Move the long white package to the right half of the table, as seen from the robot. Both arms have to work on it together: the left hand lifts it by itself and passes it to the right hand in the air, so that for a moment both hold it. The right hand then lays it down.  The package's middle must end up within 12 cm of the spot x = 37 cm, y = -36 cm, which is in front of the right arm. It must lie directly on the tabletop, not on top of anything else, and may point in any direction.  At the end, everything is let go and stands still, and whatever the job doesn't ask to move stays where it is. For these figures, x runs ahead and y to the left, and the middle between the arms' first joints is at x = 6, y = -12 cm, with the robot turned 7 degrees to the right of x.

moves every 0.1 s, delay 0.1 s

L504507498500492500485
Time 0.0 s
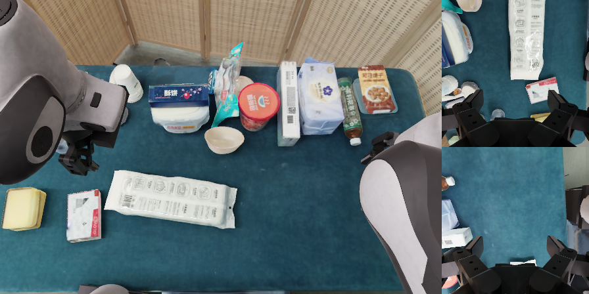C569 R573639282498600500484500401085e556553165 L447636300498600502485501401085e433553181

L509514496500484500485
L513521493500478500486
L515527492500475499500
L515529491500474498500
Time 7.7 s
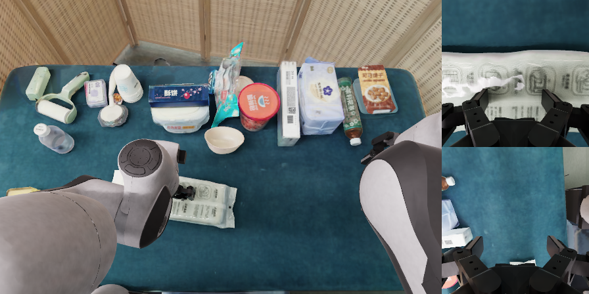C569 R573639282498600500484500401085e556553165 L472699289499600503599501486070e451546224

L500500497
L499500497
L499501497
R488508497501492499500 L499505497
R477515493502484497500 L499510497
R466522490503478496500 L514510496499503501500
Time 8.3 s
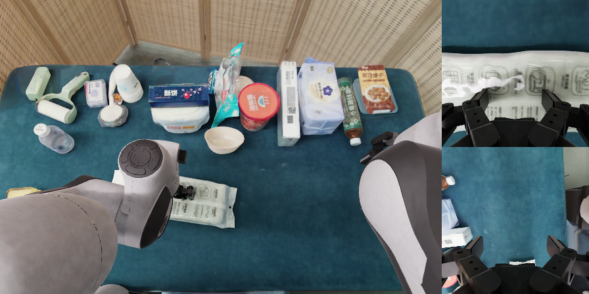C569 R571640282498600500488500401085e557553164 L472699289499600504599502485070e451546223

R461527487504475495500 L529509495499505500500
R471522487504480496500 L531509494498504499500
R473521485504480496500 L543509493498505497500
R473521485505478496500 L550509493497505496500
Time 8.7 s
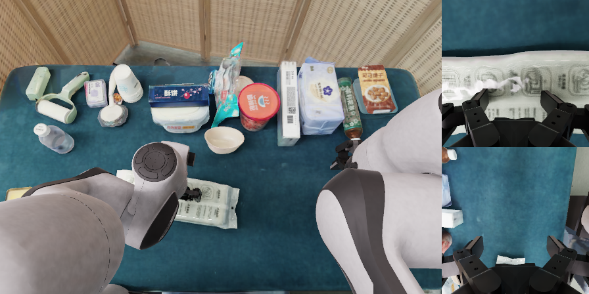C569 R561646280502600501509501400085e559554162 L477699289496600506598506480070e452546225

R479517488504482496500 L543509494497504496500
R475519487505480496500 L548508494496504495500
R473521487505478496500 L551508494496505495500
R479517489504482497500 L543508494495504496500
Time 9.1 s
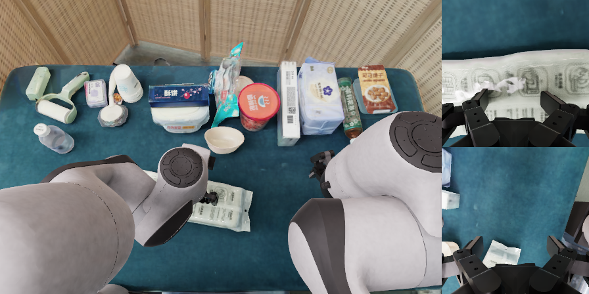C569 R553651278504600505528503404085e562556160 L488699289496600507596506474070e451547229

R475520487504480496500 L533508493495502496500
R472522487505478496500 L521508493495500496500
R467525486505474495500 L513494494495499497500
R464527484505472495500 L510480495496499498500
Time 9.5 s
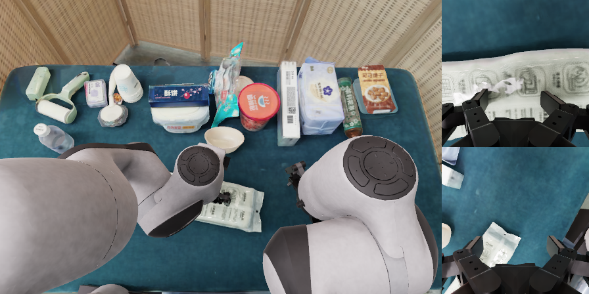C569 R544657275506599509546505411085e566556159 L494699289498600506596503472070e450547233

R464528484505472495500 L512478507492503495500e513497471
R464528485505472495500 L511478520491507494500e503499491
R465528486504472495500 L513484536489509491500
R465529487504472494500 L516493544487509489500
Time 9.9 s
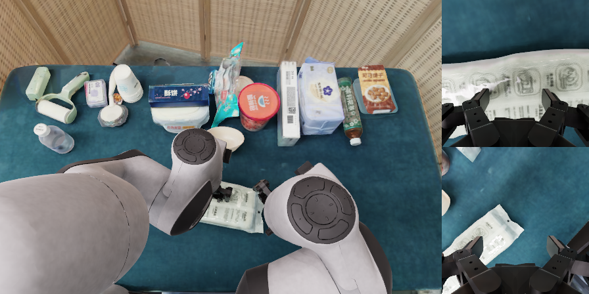C569 R532663271508598516568506427085e569556160 L497694292503600497594496467070e450547231

R475524490502479495500 L514501534487506490500
R474526491501479495500 L517510534484506488500
R472527492501478495500 L517515536482508487500
R478524494501482496500 L514514531486506489500
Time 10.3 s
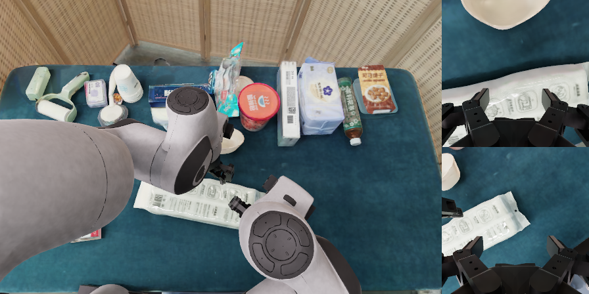C569 R524668269508597521582506443085e571554164 L500692302511598485591484462070e446549241

R474527491501480495500 L510513524490504492500
R470529489501477495500e502480554 L506513514494502496500e480517538
R466533488503476495500e493480556 L503510506497502499500e487511524
R462537485502477496500 L501507503
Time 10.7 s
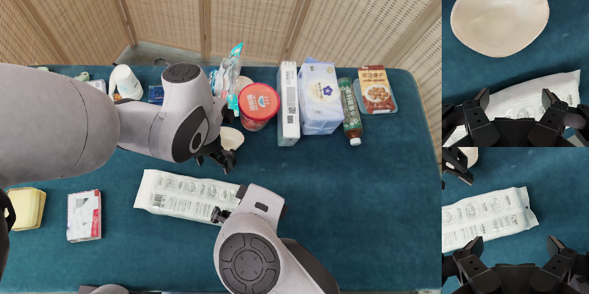C569 R516673267508596527593502463085e569550173 L502694307518596477588474461070e440553252

R465542485508484495500 L500505503
R469544487514491493500 L499504503
R480535490511497495500e444495523 L500504503e495505509
R488524493505499497500e464496520 L501504502e495504509
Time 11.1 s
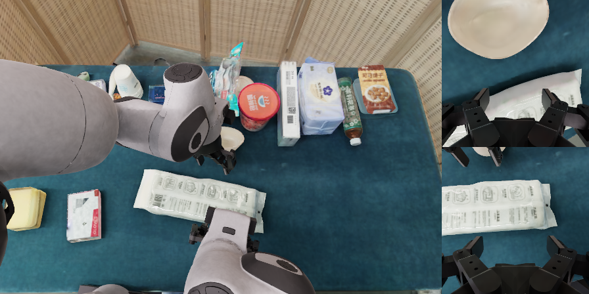C569 R507683263510591540597500477085e562547182 L502694307516596477588475460070e439554254

R493512500e484497521 L501503501e496504507
R489513502506500499500 L501502501
R486519501511500498500
R484525497512501497500
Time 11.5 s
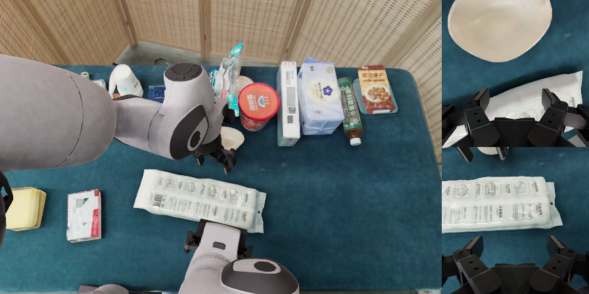C569 R505686263511587548597500477085e553547185 L502695308517596476588474461070e438555256

R485523495507501499500
R488523494504501499500
R491519496504501498500e487497545
R491517498505501498500
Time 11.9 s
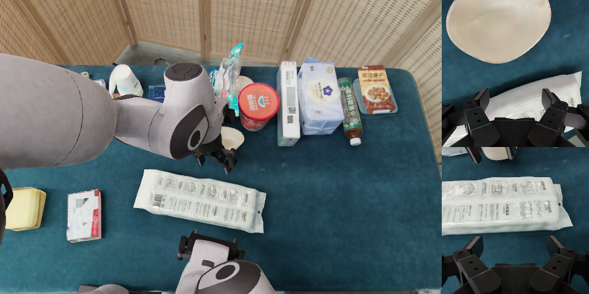C569 R502691262513581557597500478085e545547190 L503695308517595476588474461070e438555256

R489516497504501499500 L498499499
R488516497503501500500 L498499500
R489515497503501500500 L498499500
R490515497503501500500 L498499500
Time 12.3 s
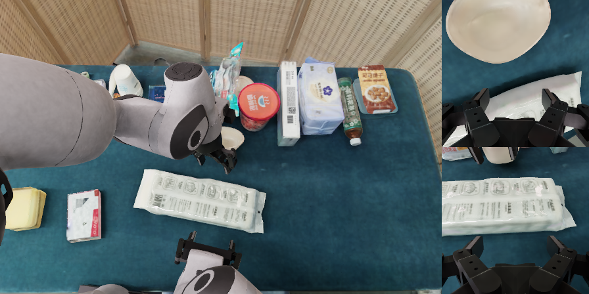C569 R500694262515577562597500477085e544546199 L503695308517595476588474461070e438555256

R490514497502501500500 L498499499
R492512497 L498499499
R493510498 L498499500
R495507499 L498499500
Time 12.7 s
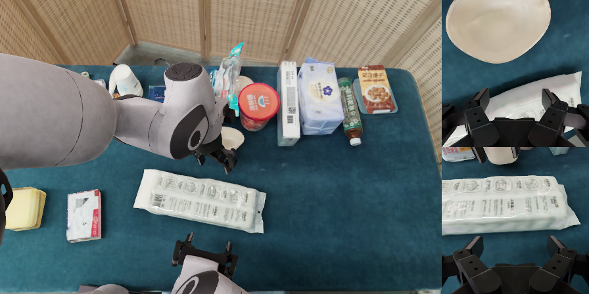C569 R499696261516575564597499477085e543547207 L503695308517595476588474461070e438555256

R496505500
R497504501
R498504501
R498504500
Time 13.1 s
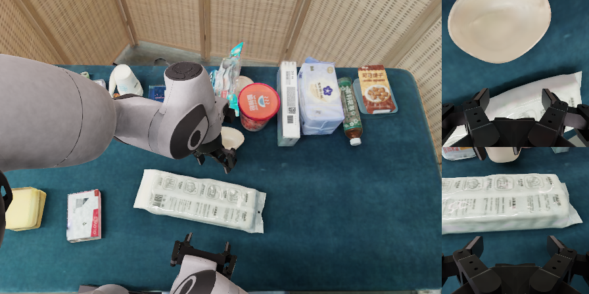C569 R498696262515575564597500477085e543547210 L502695308517596476588475461070e438555256

R499504499 L499501498
R499503499 L500501498
L500501498
hold
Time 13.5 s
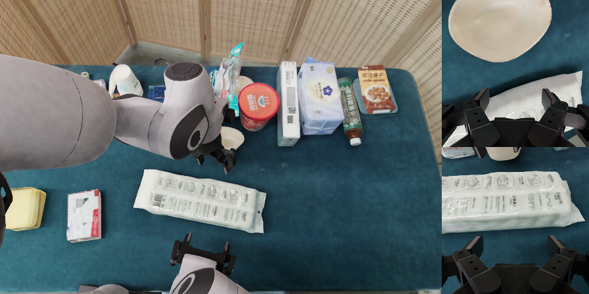C569 R498697261515576563597500476085e543547212 L502695308517596476588475460070e438554256

hold
hold
hold
R500512507501498500500 L495512503504497501500
R500525514501496500500 L489524505508494503500
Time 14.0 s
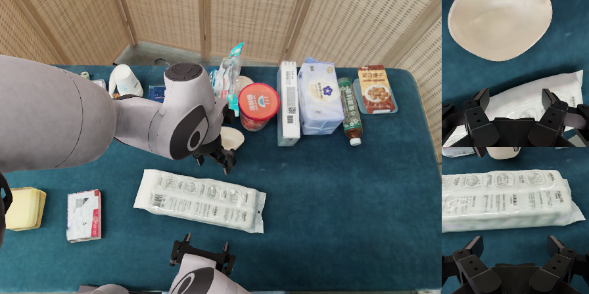C569 R498697262514575565597500478085e543548216 L502695308517596477589475461070e438554256

R500527510 L490523504507495503500
R501536508495499499500 L493529500505497504500
R500539509494500499500 L497533499504500506500
R500536512495500499500 L501539500504500507500
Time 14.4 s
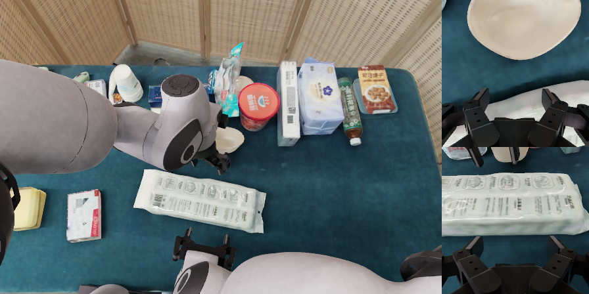C569 R498702266511573567598501482085e543551228 L497701309512598484591483463070e439555257

R502533512496500499500 L506544499503501507500
R501524507497500499500 L507536489501500503500
R500514502 L506526481
R499507499 L503517478
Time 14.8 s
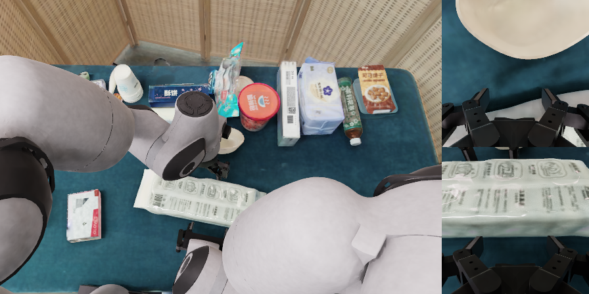C569 R498711270511576564598501481085e544559243 L497710307505599489592492462070e443558261

L497512473
L497506476494500496500
R501499503 L497501479489500494500
R502499504 L498493481487500488500
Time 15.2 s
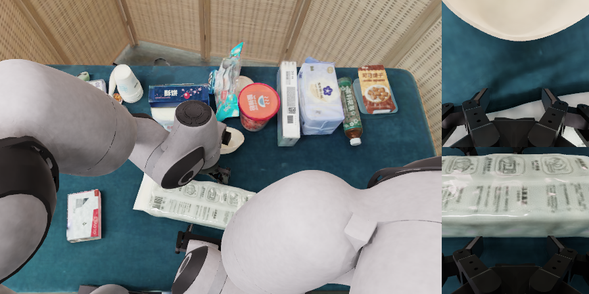C569 R498712269511576564598501482085e543560245 L497710303507599488593489464070e442558261

R502498505 L498489483487500484500
R503498506 L500486481488500482500e464499497
R503498506 L500484479488499481500e463499495
R502497505 L502483476487500481500
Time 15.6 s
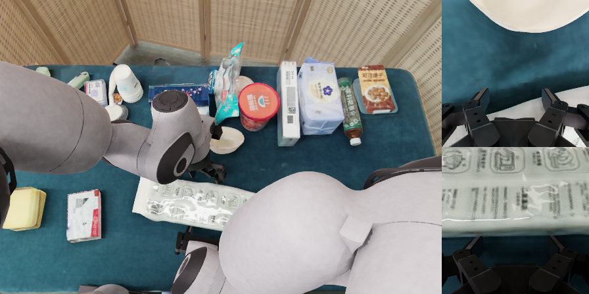C569 R498712269511576564598501482085e543560245 L496705302523595479590471468070e433557259

R502497504 L502483473487500482500
R502497503 L503489476490501486500
R501497503 L504491475489501487500
R502497503 L506493475487501488500
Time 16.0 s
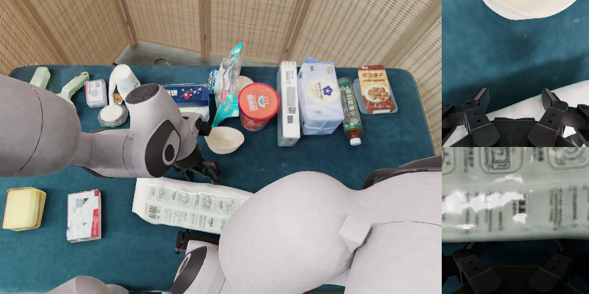C569 R498712269511576564598501482085e542560245 L495699299534590473587459472070e426556256

R502497503 L508494476487501489500
R502497503496500500500 L508494476487501489500
R503497503491501501500 L509494477487501490500
R503496504487501502500 L509494478486501490500
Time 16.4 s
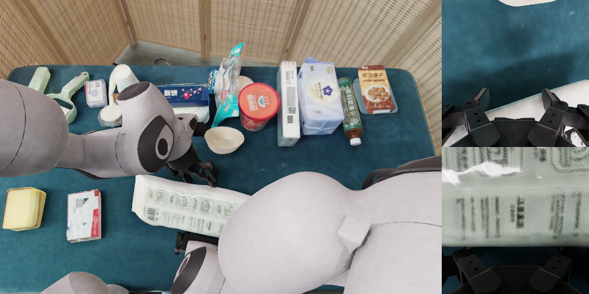C569 R497713268510578562598501482085e543560245 L494698295537586466586454478070e423556256

R505493507488501501500 L509494482488501490500
R505492505484501502500 L510494481486501492500
R505491503481501502500 L509494479484501493500e489510513
R505491504485501501500 L509496480486501494500
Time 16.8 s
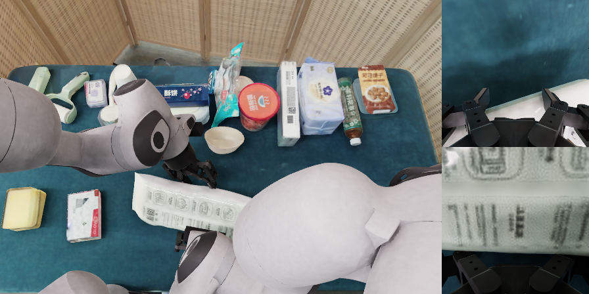C569 R497714267508586551599501483085e547558244 L494696294540583460585451482070e422556256

R504490508491501501500 L510498482489501494500
R504491509497501500500 L511500483492502495500
R503491508 L511501481493502495500
R503491508 L510502481493502495500
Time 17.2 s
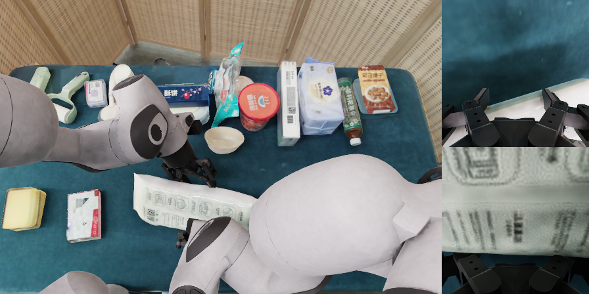C569 R497714266506591541599501483085e550558244 L494695294541580457585449485070e421557257

R502491508 L510502482493502495500
R502491508 L510502482493502495500
R503491508 L510502482493502495500
R503491508 L510502482493502495500
R503491508 L510500483493502495500
R503491508 L510498484492502495500
R503491508 L510495484491502496500
R503491508 L510494484491502496500
R503491508 L510493484491502496500
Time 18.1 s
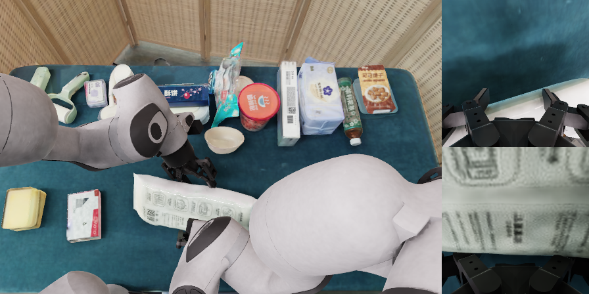C569 R497714266506591541599501483085e550558244 L494694293541580455584448485070e421557257

R502491508 L510494484492501496500
R501490504493501500500 L510496486492501496500
R500489501487501502500 L510498488493501497500
R499488496487501502500 L510501490494501496500
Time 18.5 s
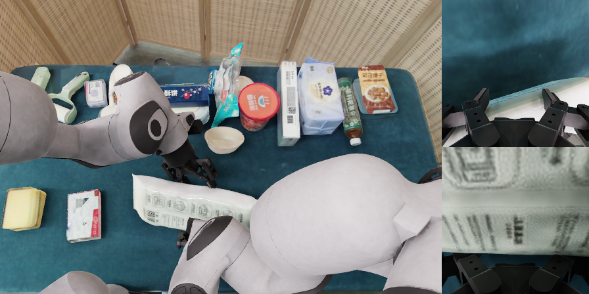C569 R498714265507593536598499482085e551557244 L494693292540578453584448486070e421557257

R498487493491501502500 L510504491494501496500
R496487488496500501500 L510505491495501496500
R495487481 L510506490495501496500
R495486476 L510505491495501496500
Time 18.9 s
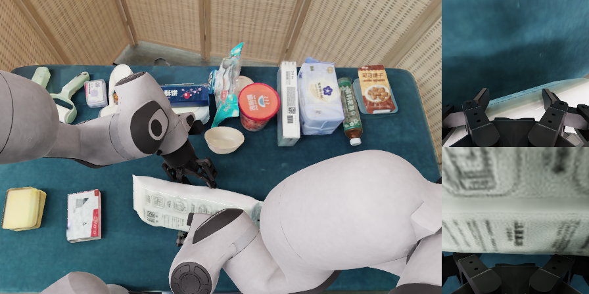C569 R497713263506596528598500481085e552557243 L494694292540578452584448486070e422557257

R496486472 L510504492495501496500
R498487472 L509498492496500496500
R500489472 L508493493497498496500
R501491474 L507487492498496497500
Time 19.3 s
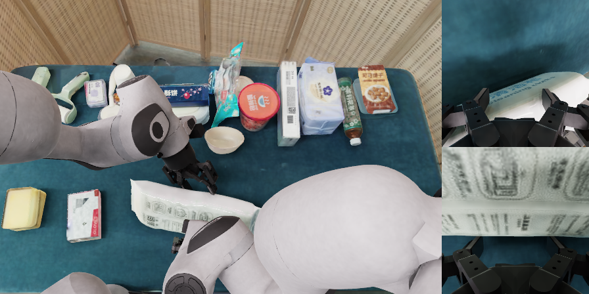C569 R495710259505595529598500483085e551555239 L494695290540577450584448486070e422557257

R502493476 L506483491498495498500
R502494479 L503484492499495499500
R502496481 L500486492499496500500
R502496483 L499488492500496500500
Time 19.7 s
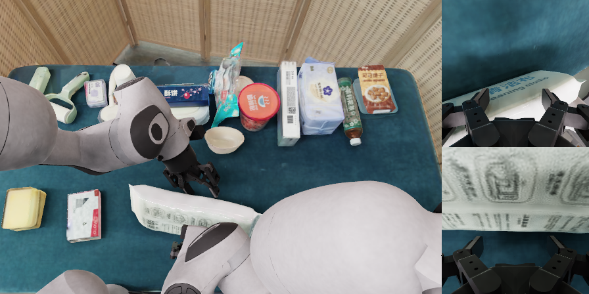C569 R495710257506595530599499484085e550553237 L496691287542576451584447491070e422555254

R502497483 L499489492500496500500e520486476
R502497483 L499491495
R502497483 L499492495501498499500
R502496487 L499492495501498499500
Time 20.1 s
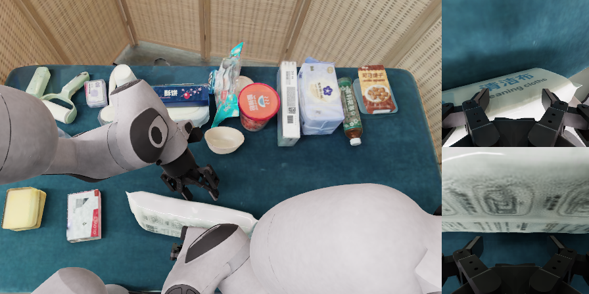C569 R495710255505596528598500483085e549553235 L495689285542577452586449494070e426552248

R502497492 L500491495501498498500
R502497497 L500493497
L500495500
L502495502
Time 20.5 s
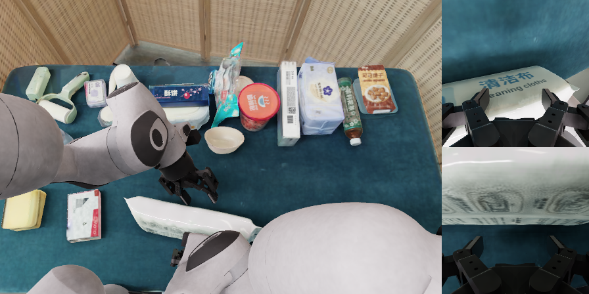C569 R495709253506596529598500482085e549552232 L494688283542577453587450496070e430550244

R498501501 L504495502501500497500
R498502500 L505495502501500496500
R498502500 L505495502501500496500
R498502500 L503496502500500497500
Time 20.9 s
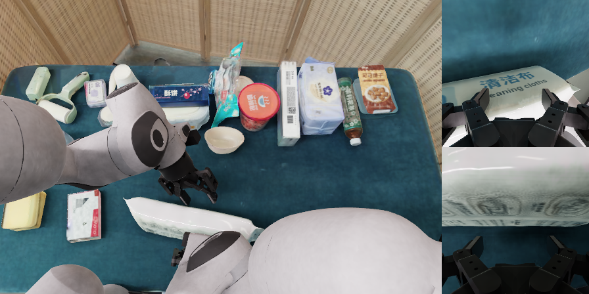C569 R496708253506595530598500482085e548551231 L495688283543577453586450496070e432549243

R498502500 L501497502
R498502500 L501498502
R498502500 L502498502
R498502500 L501498502
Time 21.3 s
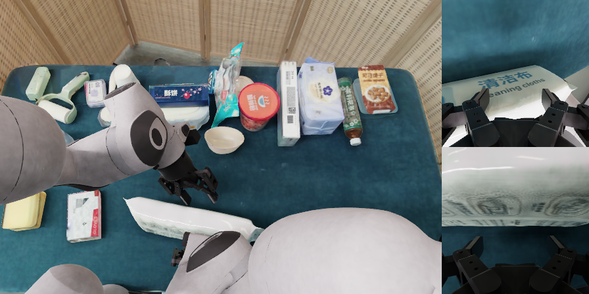C569 R496708253506595530598500482085e548551231 L495687283544577453586448496070e432549243

R498502500 L501499502
R498502500 L501499502
R498502500
R498502500
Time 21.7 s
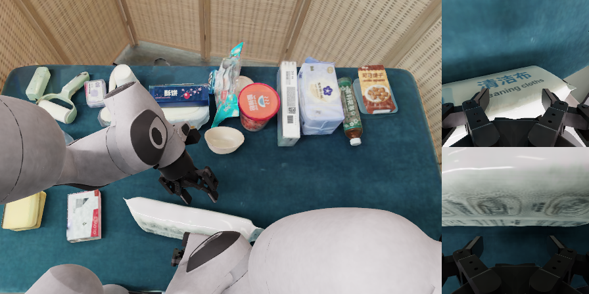C569 R495708253506595529598500482085e548551231 L495687283544577453585448496070e432549243

R498502500
hold
hold
hold
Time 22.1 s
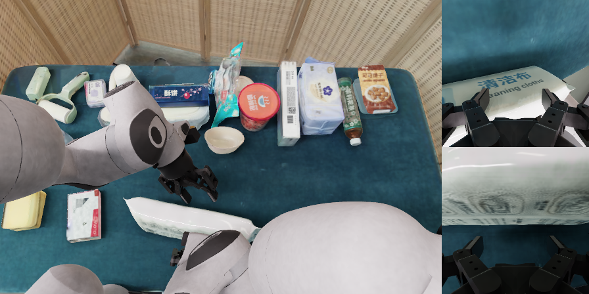C569 R495709253505596528598500481085e549552233 L495687284544577453585448496070e432549243

hold
hold
hold
hold
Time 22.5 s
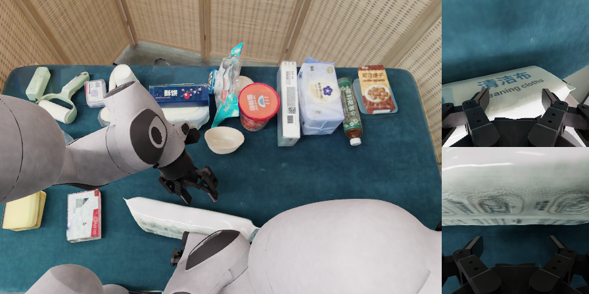C569 R495709253506596528598500481085e549552233 L495687283544577453585448496070e432549243

hold
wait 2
R506485499496504502500 L497495503503505499500
R512472498491508504500 L494491505506510497500
R517465499490510504500 L492489505507512497500
